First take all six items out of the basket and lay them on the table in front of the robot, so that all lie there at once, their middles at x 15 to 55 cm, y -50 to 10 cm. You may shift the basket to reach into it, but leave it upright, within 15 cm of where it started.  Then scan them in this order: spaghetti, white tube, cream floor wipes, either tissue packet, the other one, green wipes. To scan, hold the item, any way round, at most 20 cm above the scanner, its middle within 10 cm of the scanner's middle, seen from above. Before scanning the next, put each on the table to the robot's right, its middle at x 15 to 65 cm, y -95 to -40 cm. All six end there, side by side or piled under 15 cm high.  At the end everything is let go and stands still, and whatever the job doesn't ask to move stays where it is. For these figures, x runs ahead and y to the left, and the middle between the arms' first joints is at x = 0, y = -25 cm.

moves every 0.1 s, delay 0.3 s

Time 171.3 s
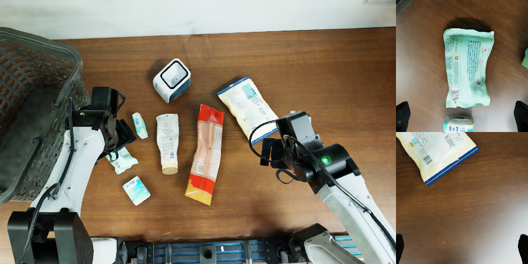C569 R550688309508592539599496490097 L436696315481597517581506559090

R472501503500507502500 L493467492509503506500
R463504502498506502500 L491458489511504507500
R474502502499506501500 L493466494509503506500
R473502502500507502500 L490467495509503506500
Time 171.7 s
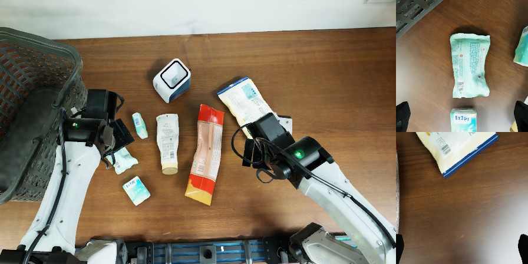C569 R542690308508593536599497487097 L435687313478594525582504558090

R469503502499506502500 L488468492508504507500
R462507502498505502500 L485461489511505508500
R473504502499505501500 L487468493509503506500
R472506502499505502500 L485469492508503506500
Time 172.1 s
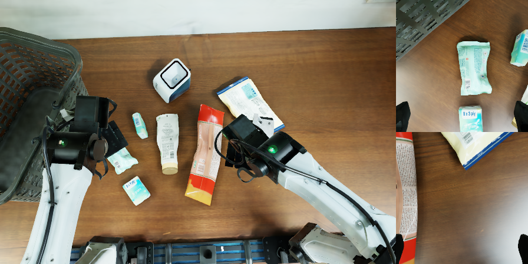C569 R532693307508595532599497485097 L434676309475590535584502554090

R467507502498505503500 L483469491508504507500
R460512501497504503500 L481462488511505507500
R469509501498504503500 L487469491508504506500
R470512502498504503500 L488471491508505505500
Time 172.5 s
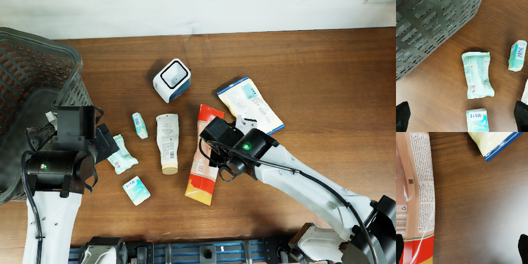C569 R521697307509596527598496482097 L429664306471583548586501551090

R468516504498504504500 L487472491507506505500
R465521503497503504500 L485466489509507505500
R474516501497502503500 L492470493508507504500
R482516503498502502500 L495476495507508503500
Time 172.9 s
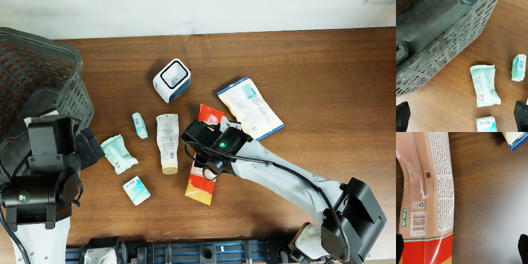C569 R513702308509597525598497480097 L424656302467577555587501550090

R487516505 L496481497505507502500
R490519505 L495481497506507502500
R494518503 L497482499505507502500
R498518501 L499484500505507502500
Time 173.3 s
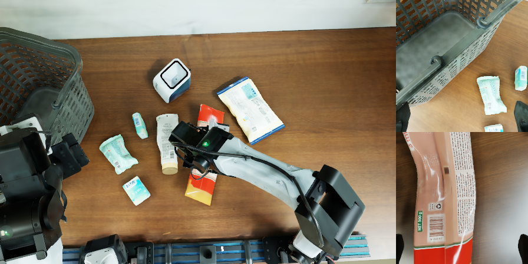C569 R507709308507597522598498478097 L420646298465570563588501548090

R502518499 L500485501505506502500
R504516497498501498500 L501490502504505501500
R505512496497501498500 L500489503504504501500
R504509496498501498500 L499489503504504500500
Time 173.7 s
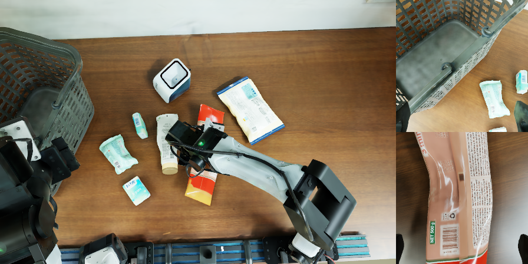C569 R504712310505597523598500478097 L418642295466566567589501545090

R504509496 L498488502504504501500
R504508496 L499488502504504501500
R504508497 L500490504503504500500
R503507497 L501492504503503500500
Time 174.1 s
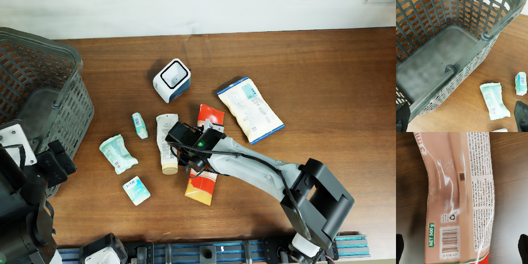C569 R504713310505597523598500478097 L417640294466564569590501544090

R502505498 L501495504502503500500
R501502499 L501497504
L501497504
L501497504
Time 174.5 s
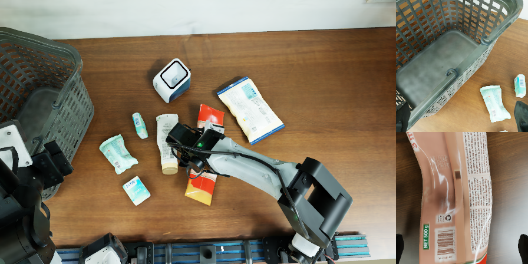C569 R505715309507597521597498478097 L417638294466562571591501542090

L500497503
L499498503
L499499503
L500500502
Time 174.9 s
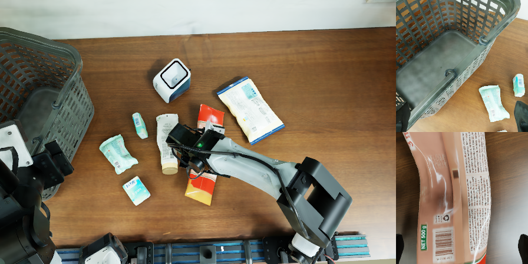C569 R505715309507597521597498477097 L417638295467562571591501541090

hold
hold
hold
hold
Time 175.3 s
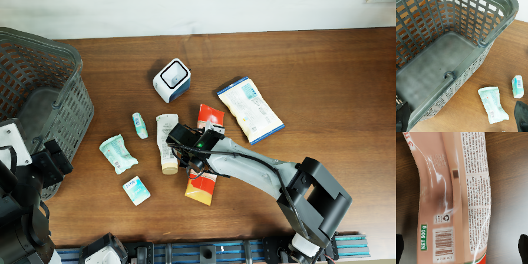C569 R505715309507597521597498477097 L417637295468562572591500541090

R499510502
R497519503
R500518501
R502517500499501498500
R501514502
R501516503
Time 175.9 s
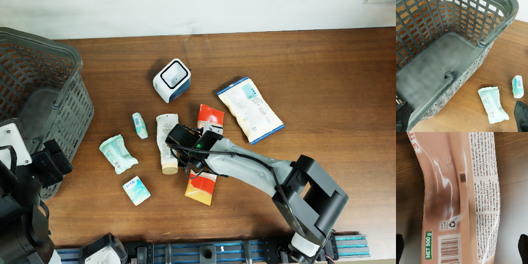C569 R504720310507597522597499477097 L417637295468562572591500541090

R503515501
R503512501
R503507501
R503506502
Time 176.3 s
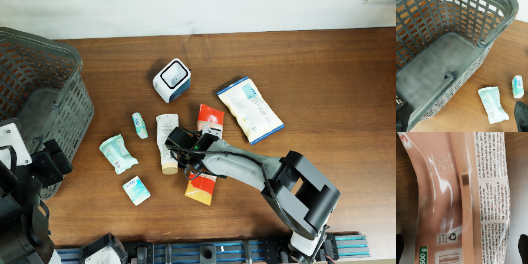C569 R503725311506597522597499477097 L417637295468562572591500541090

R504507503
R504508503
R505509503
R505506503
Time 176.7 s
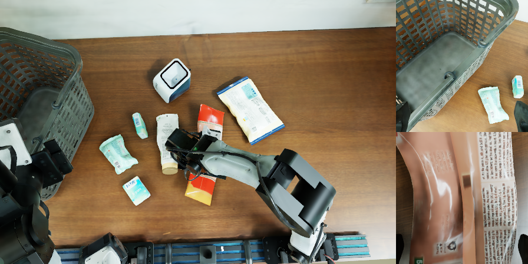C569 R503727311506597522597499477097 L417637295468562572591500541090

R505503502
R504501502
R503501502
R503501502
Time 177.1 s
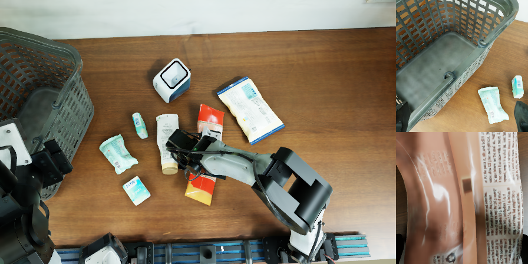C569 R504729311507597522597499476097 L417637295468562572591500541090

R503501502
R503501502
R503501501
R502501501
R502501500
R502501500
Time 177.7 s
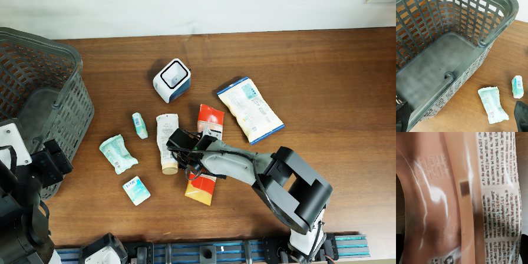C569 R504729312507597522597499476097 L417637295468562572591500541090

R502501500
R502501500
R502501500
R502501500
R502501500
R502501500
R502501500500500500460
R502500500500500500460
R503500499500500499460
R503500499500500499460
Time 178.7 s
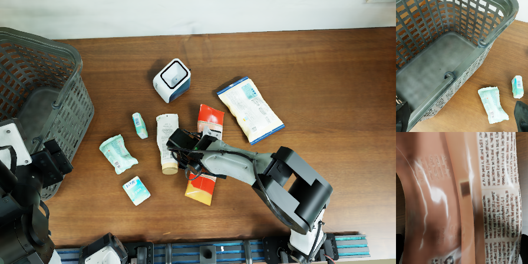C569 R504729312506597522597500477084 L417637295468562572591500541090

R503500499500500499460
R502491500
R502482500
R501468498502500501490
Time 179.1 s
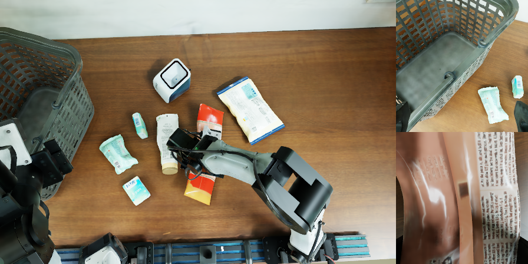C569 R504729312507597522597498477083 L417637295468562572591500541090

R496454498505500504490
R483436511512498511490
R473422522516496517490
R474435523515497515490
R469438534515495515490
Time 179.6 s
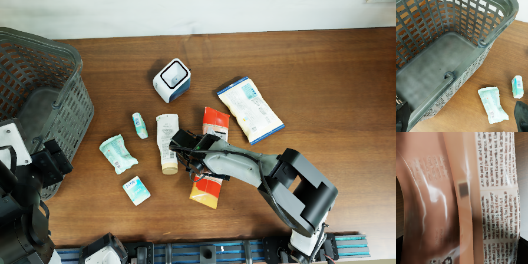C569 R508723309510598519597494477083 L417637295468562572591500541090

R468439544514494515490
R468439551513494516490
R468444550512494516490
R471455540509493514490
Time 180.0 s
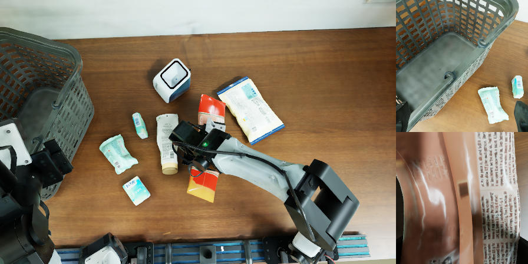C569 R503708317498596529598508480083 L417637295468562572591500541090

R470462539508492513490
R468463541507492514490
R468461542508492514490
R467461543508492515490
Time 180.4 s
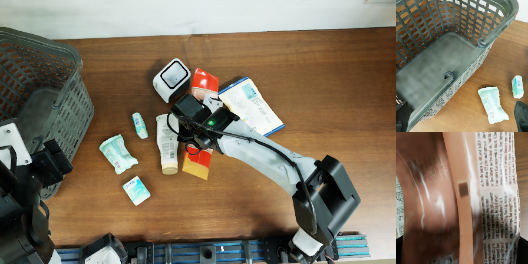C569 R498701330488593534597518484083 L417637295468562572591500541090

R467460544508492516490
R467462542508492515490
R468462542508492515490
R467461543508492516490
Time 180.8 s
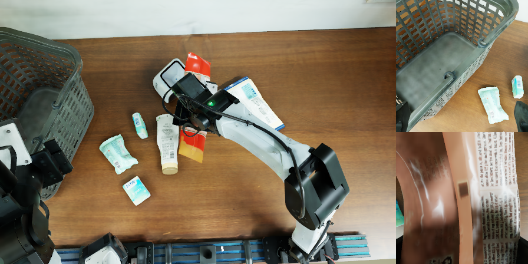C569 R493698340480591535596525488083 L417637295468562572591500541090

R468460541508492516490
R470460539507492515490
R471461535507492514490
R472462530507493513490
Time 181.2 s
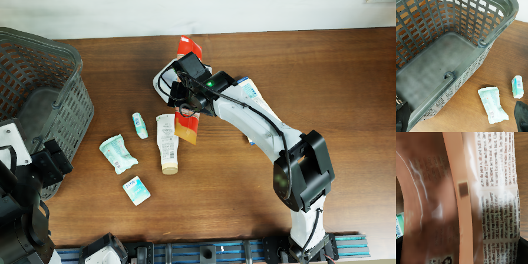C569 R488695355470588536593535493083 L417637295468562572591500541090

R475464525507493512490
R478465518507494511490
R480464515507494510490
R481464514506495510490
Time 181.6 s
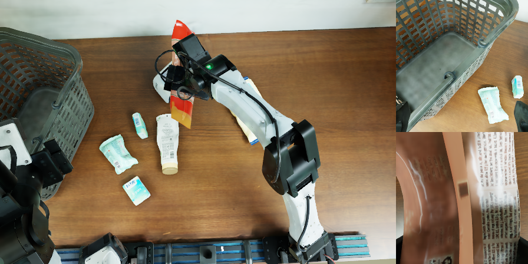C569 R484694363464586536592540496083 L417637295468562572591500541090

R481464515507495510490
R482465514507495510490
R483465513507496509490
R483465512507496509490
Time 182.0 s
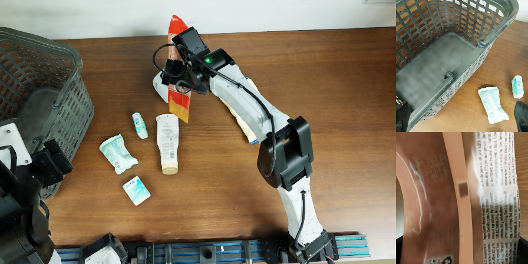C569 R482693366461585535590543498083 L417637295468562572591500541090

R483465512507496509490
R484465509506496509490
R486466507506496508490
R486466505506496508490
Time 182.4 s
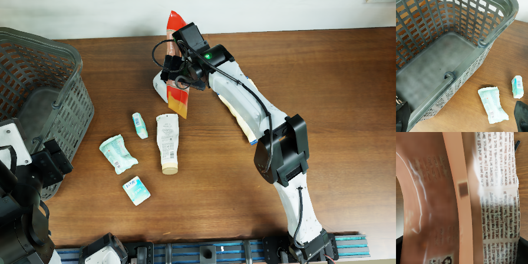C569 R481693369459584535590544498083 L417637295468562572591500541090

R486466505507496508490
R486466505507496508490
R487467504507497507490
R488470504506497507490
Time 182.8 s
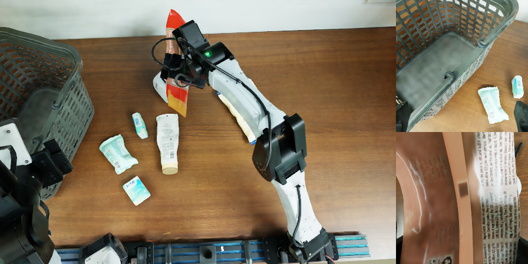C569 R480692370458584535589545499083 L417637295468562572591500541090

R491477502505498505490
R494484501503499503490
R497489499
R498491499
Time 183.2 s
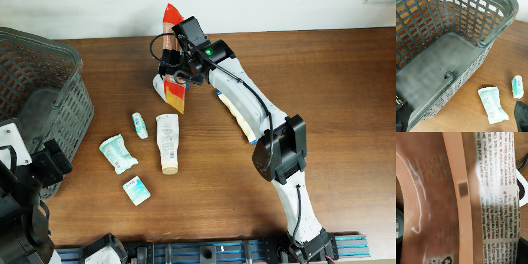C569 R478687371453580537587549502083 L417637295468562572591500541090

R500496498
R500497498
R501497498
R501497499
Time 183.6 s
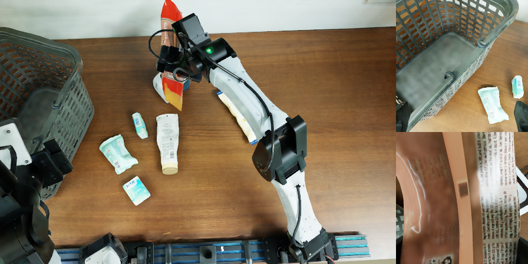C569 R478686371452579538586550503083 L417637295468562572591500541090

R501497499
R501497499
R501496500
R501497500
R501497500
R500496500
R500496500
R513498499501500499490
R526500499500501498490
R537505496499500496490
R546512498498501495490
R548518499497500494490
R546521496496499494490
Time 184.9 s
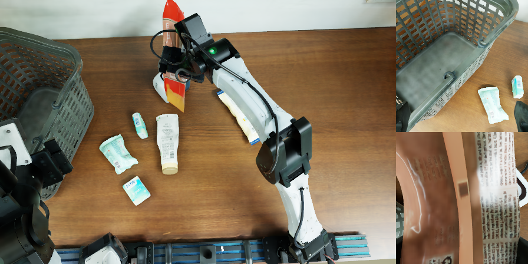C569 R484682370453579539587550503083 L417637295468562572591500541090

R544521495496498494490
R542519493496498495490
R542518494497498495490
R543518493497498495490
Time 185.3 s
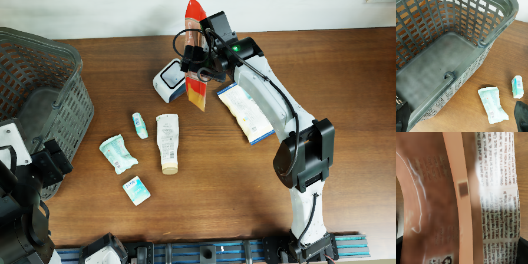C569 R498684370458582539589545499083 L417637295468562572591500541090

R542518493496498495490
R543519494496498495490
R543520492496498495490
R543522490495497495490
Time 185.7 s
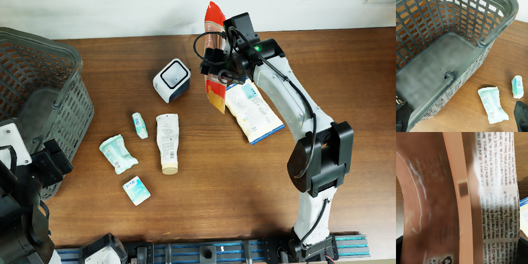C569 R512685369463584539591541498083 L417637295468562572591500541090

R543522490494497495490
R543521490494497495490
R541522490495497495490
R541522489495498495490
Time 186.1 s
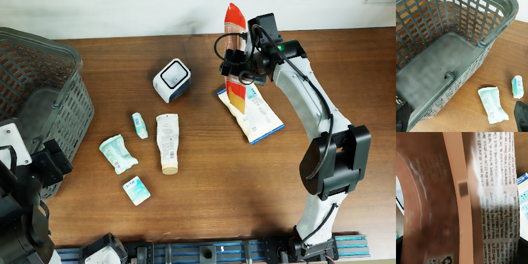C569 R527687369467586538593537496083 L417637295468562572591500541090

R542522489494498495490
R542522489494498496490
R543522489494498496490
R542523488494497496490
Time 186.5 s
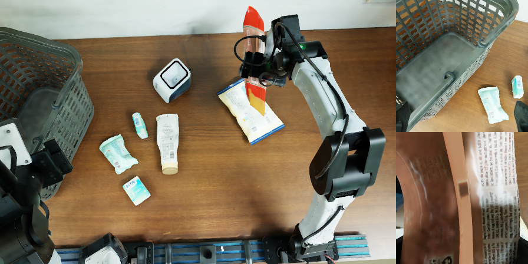C569 R541689368472589537595532495083 L417637295468562572591500541090

R540522488494497496490
R540523488494497496490
R541523488494497496490
R540524488493498496490
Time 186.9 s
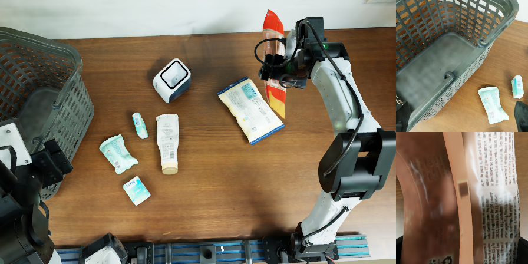C569 R556691367477590536596527493083 L417637295468562572591500541090

R541526488493498496490
R541528489493498496490
R542529490493498496490
R543532489492498496490
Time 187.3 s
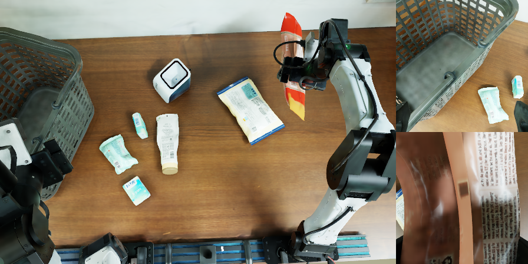C569 R570692366481592535597523492083 L417637295468562572591500541090

R543535490491498496490
R541537492491498496490
R542538494491498496490
R543535495492498496490
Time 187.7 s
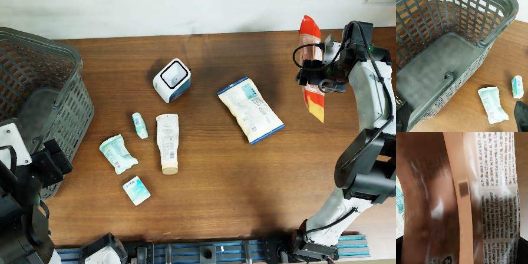C569 R585693364487593535598517491083 L417637295468562572591500541090

R542533496493499497490
R542534495493499497490
R542537495493499497490
R541538495493498497490
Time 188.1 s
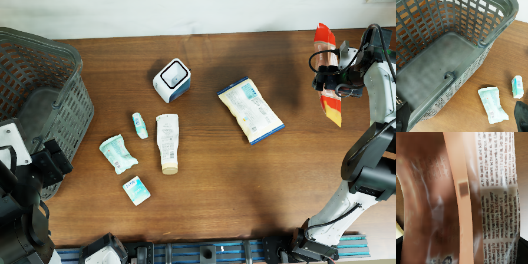C569 R599698363492594532599512489083 L417637295468562572591500541090

R540542495493499498490
R539545495493499498490
R537546495494499498490
R531550495494498499490
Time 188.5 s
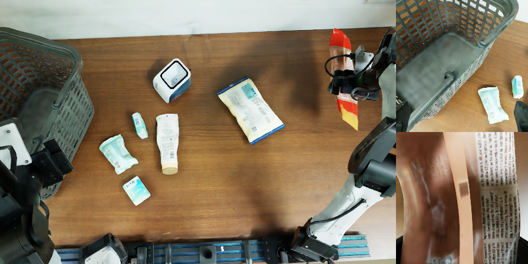C569 R611702361496595530599508488083 L417637295468562572591500541090

R523550496494498499490
R516549495494498500490
R511547494493499501490
R506542492493499503490
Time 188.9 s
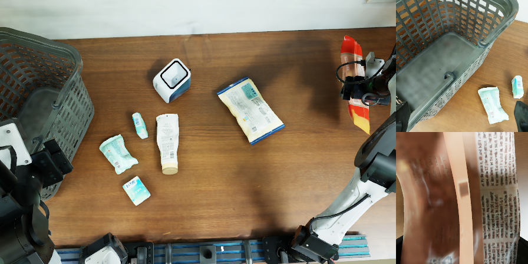C569 R622710362500595530599503488083 L417637295468562572591500541090

R503543490493500504490
R501542491494500504490
R499542490493500504490
R496546487492500505490
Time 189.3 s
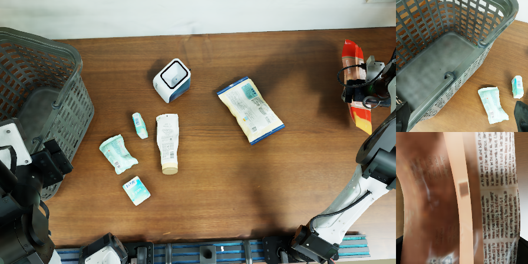C569 R625714363502595531599501489083 L417637295468562572591500541090

R494549485491500505490
R494549485491500505490
R494549484491500506490
R494546485491500505490
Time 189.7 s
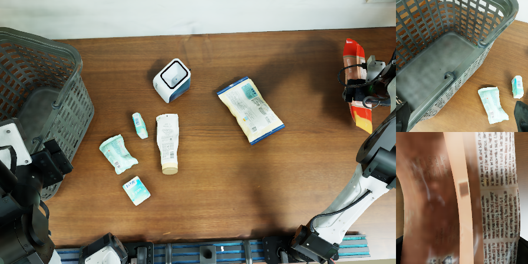C569 R626716364503595532599500489083 L417637295468562572591500541090

R494543484491500505490
R494540485491500505490
R494539485492500505490
R494539485492500505490
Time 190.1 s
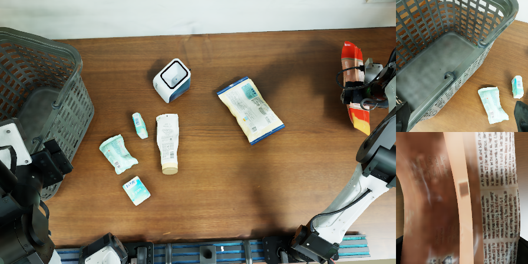C569 R626718364503595532599500489083 L417637295468562572591500541090

R494539485491500505490
R494533486492500505490
R497521491495500503515
R499507495498500502515
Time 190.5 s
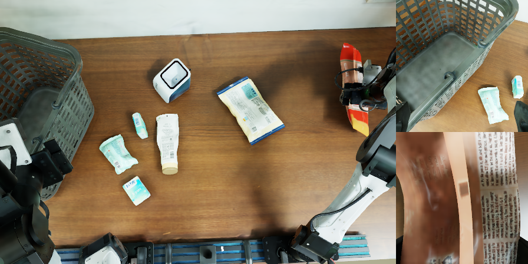C569 R625723363502596529599502489083 L417637295468562572591500541090

R501499499500500501513
hold
R499499501
R498499501
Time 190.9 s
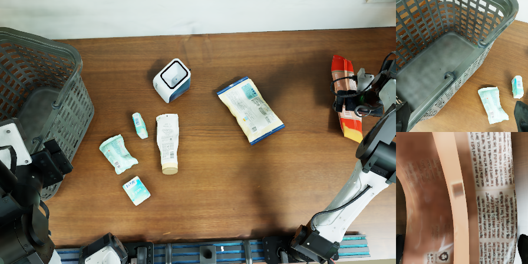C569 R625728360500597525599504488096 L417637295468562572591500541090

R499499502
R499499502
R500499502
R500498502
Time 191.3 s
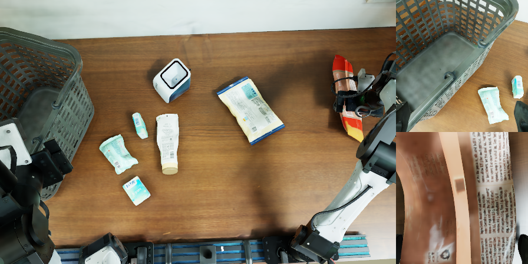C569 R624728360499597524599504488096 L417637295468562572591500541090

R500498502
R500499502
R501499502
R500499502
R500499501
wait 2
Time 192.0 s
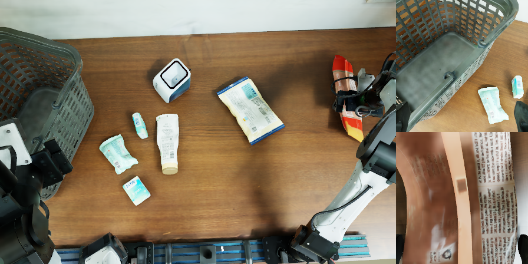C569 R624728360499597525599504488096 L417637295468562572591500541090

R501494500
R501489500
R503479501
R504472502
R503458502
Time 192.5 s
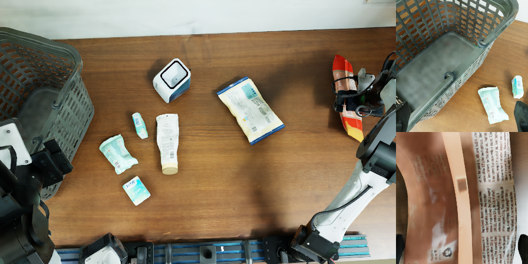C569 R624727359498597523599505488096 L417637295468562572591500541090

R501446501503500498500
R488434497504499497500
R477425495506499496500
R470435494506499496500
